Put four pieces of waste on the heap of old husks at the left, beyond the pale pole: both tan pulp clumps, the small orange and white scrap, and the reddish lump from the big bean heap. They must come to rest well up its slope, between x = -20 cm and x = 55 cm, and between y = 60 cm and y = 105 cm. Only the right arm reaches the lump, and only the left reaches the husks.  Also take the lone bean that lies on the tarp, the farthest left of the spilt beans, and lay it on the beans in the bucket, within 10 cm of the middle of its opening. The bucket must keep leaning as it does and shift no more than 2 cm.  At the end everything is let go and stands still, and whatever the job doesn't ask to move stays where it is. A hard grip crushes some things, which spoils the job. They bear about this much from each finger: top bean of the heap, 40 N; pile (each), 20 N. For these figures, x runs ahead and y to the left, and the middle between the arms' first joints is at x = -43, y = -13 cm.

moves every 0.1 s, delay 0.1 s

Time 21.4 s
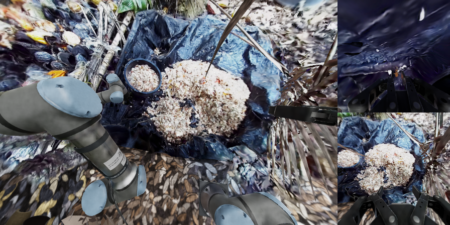C568 R583568277505587550599503486088 L399698355498600494536507593026

L499499498
hold
hold
hold
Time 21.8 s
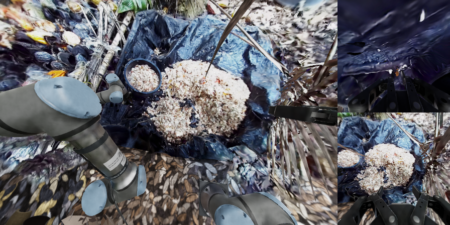C568 R583568277505587550599503486088 L399697354498600494536507593026

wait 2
L501502501
L501503501
L501504501
L501504501
L501504501500501500500
L501504501
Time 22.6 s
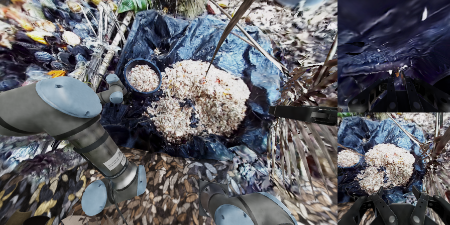C568 R583568277505587550599503486088 L399698354498600493536507593026

L501504501
L500504500
L500503500
L500503500
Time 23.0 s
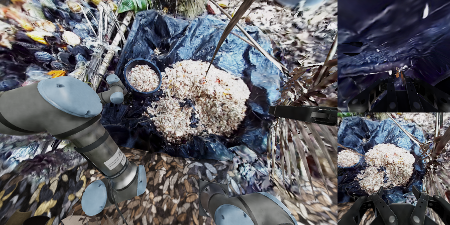C568 R583568277505587550599503486088 L399699354498600494537507593026

L500504500
L500504500
L501505500
L501504500
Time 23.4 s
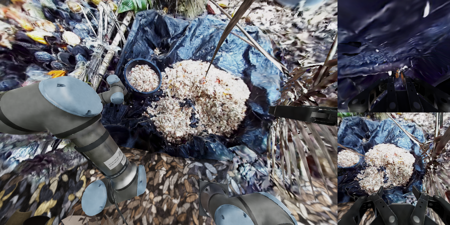C568 R583568277505587550599503486088 L399700354498600494537507593026

L501504500
L500504499
L500504499
L500504499
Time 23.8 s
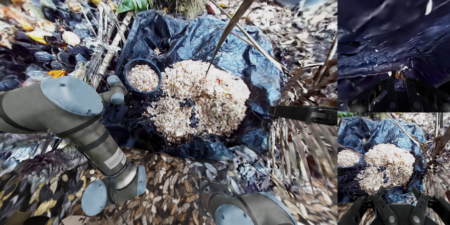C568 R583568277505587550599503486088 L399701354498600494537507593026

L501504499
L501505499
L500504499
L500505499
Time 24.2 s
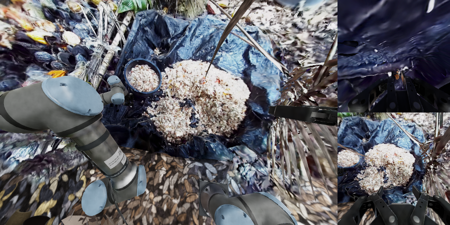C568 R583568277505587550599503486088 L399701354498600494537507593026

L500505499
L500500500
hold
L500499500
L500498499
hold
L500498500500500500474
L500499500500500500474
L500499501500500500474
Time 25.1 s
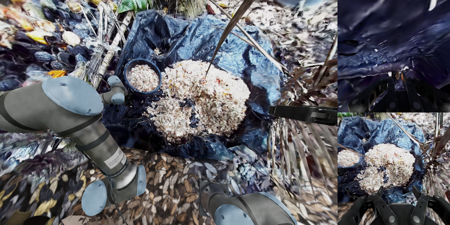C568 R583568277505587550599503486088 L399702354498600493537507593026

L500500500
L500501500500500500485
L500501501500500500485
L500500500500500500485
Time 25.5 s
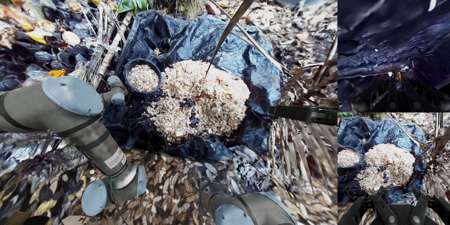C568 R583568277505587550599503486088 L399702354498600493537507593015

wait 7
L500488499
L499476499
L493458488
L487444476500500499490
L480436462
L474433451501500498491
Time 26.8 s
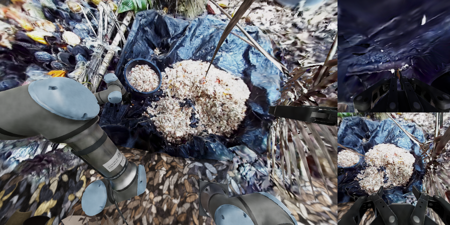C568 R583568277505587550599503486088 L397693352498600493537507593006

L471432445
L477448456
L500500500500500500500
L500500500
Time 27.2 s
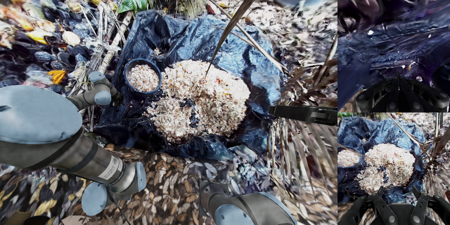C568 R583568277505587550599503486088 L391678341499600494537506593000

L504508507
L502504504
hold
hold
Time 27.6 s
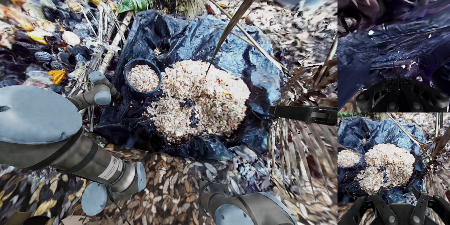C568 R583568277505587550599503486088 L392679342499600494537506593000

hold
L503505503501501500524
L506509506502503501524
L508514508503504502524
L510516508503505502523
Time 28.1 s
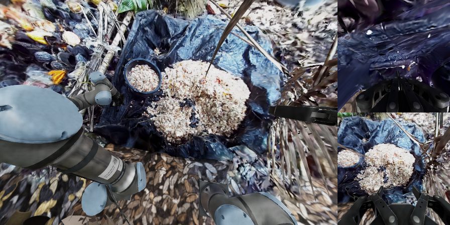C568 R583568277505587550599503486088 L392679342499600495538505592008

L511518508503505503509
L512518509503505503500
L512519509503506503500
L512519510503506503500
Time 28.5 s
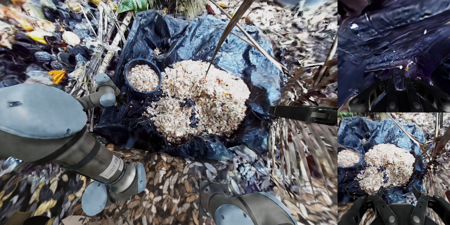C568 R583568277505587550599503486088 L394683345496600498541504591024

L512519510502506503500
L512519509502506503500
L510516507502505502500
L509515507502504502500
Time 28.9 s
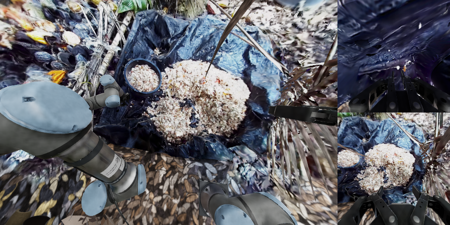C568 R583568277505587550599503486088 L397687347493600500546503589024

L508514506502504502500
L508513506502503502500
L508512505502503502500
L507512505501503502500
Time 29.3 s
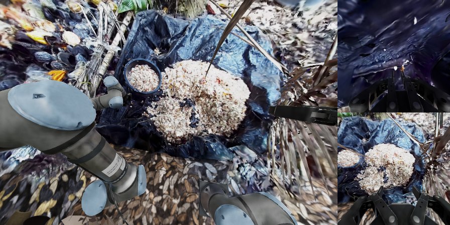C568 R583568277505587550599503486088 L399690349492600502548502588024

L507511504501503501500
L506510504501503501500
L505509504501503501500
L505508504501503501500
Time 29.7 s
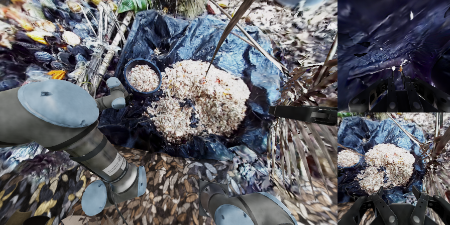C568 R583568277505587550599503486088 L401693351490599504550502586024

L504507503
L504506503
L504506503501502501500
L503505503
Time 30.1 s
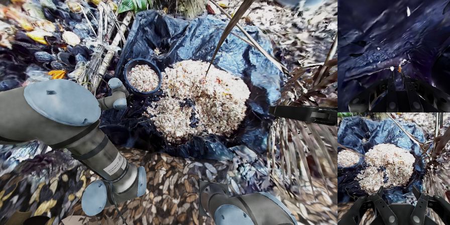C568 R583568277505587550599503486088 L402695351490599504552502585024

L503504503
L503504502
L502504502
L502504502501501501500
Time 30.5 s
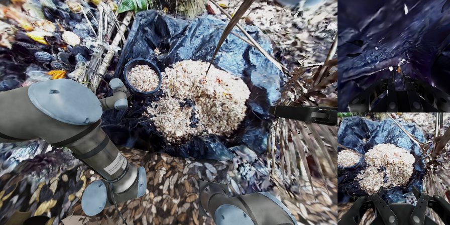C568 R583568277505587550599503486088 L402696352489599505553501585024

L502504502
L502504502
L502504501
L503504501500501500500
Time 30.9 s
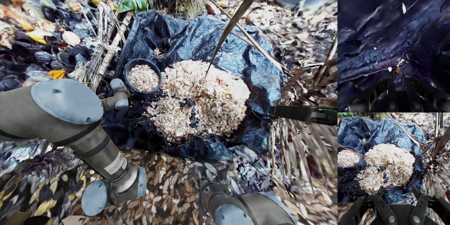C568 R583568277505587550599503486088 L403696353489599506553501585024

L503504500
L503504501500502500500
L502504501
L502503501
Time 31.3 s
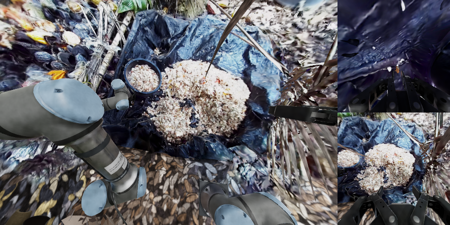C568 R583568277505587550599503486088 L403697353489599506554501584024

L501502501
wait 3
L500501500
L500502501
L499503501
L499503501
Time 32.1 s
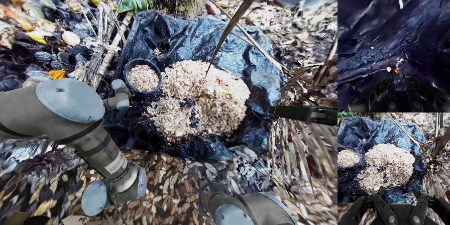C568 R583568277505587550599503486088 L403698353489599506555501584024

L499503501
L499503500
L499503500
L498503500
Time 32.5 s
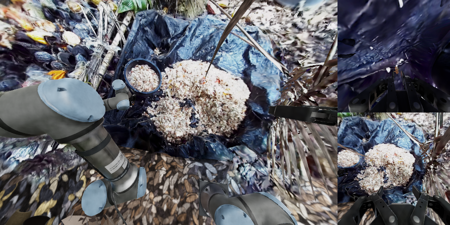C568 R583568277505587550599503486088 L403699353489599506555501583024

L498503500
L498503500
L498503501
L498504501
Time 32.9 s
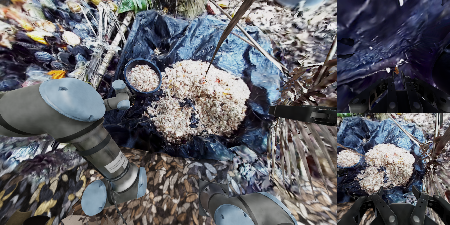C568 R583568277505587550599503486088 L403700353489599506555501583024

L498504501
L498503500
L498503500
L498503500
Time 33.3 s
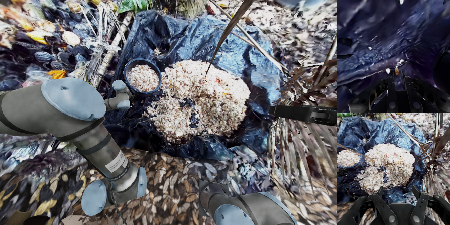C568 R583568277505587550599503486088 L403701354489599506555501583024

L498503500
L498504500
L498504500
L498504500
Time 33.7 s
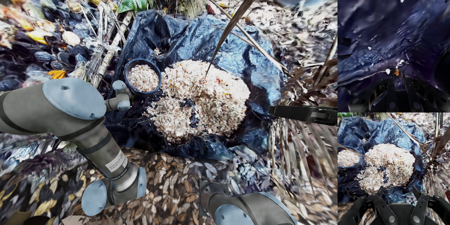C568 R583568277505587550599503486088 L403702354489599506555501583024

L499503500
L499503500
L499503500
L499503500
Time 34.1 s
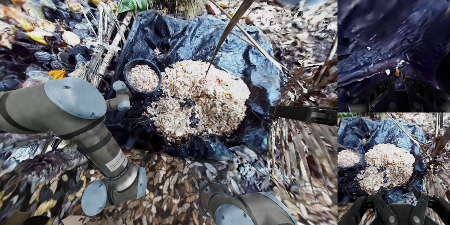C568 R583568277505587550599503486088 L403702354489599506555501583024

L498504500
L498505500
L500500500
hold
L500499500
hold
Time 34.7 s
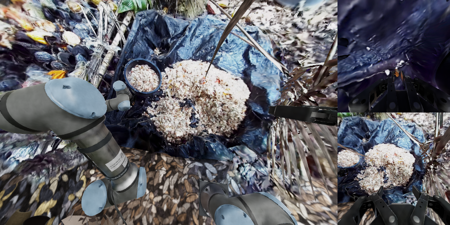C568 R583568277505587550599503486088 L403702354489599507555501583024

L500499500500500500476
L500499500500500500476
L500499500500500500476
L500500500
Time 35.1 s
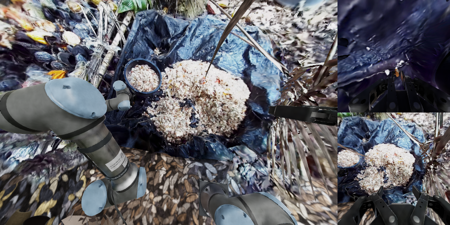C568 R583568277505587550599503486088 L403702354489599507555501583018

L500500500500500500488
L500500500500500500487
L500500500500500500488
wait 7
L501488499
L501475498
L494455493
L486439487500498500490
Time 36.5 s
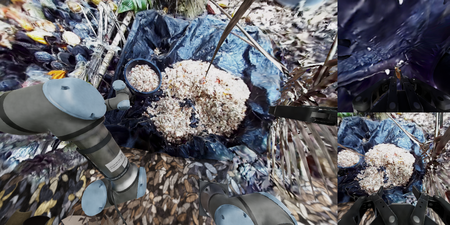C568 R583568277505587550599503486088 L403700354489599507555501583012

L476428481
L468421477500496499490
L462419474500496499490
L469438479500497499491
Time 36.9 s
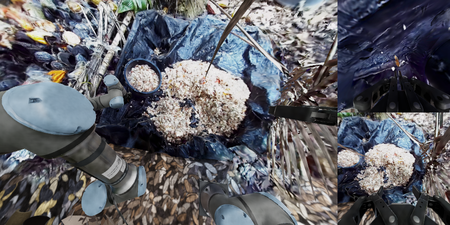C568 R583568277505587550599503486088 L398684351489599507554501584006

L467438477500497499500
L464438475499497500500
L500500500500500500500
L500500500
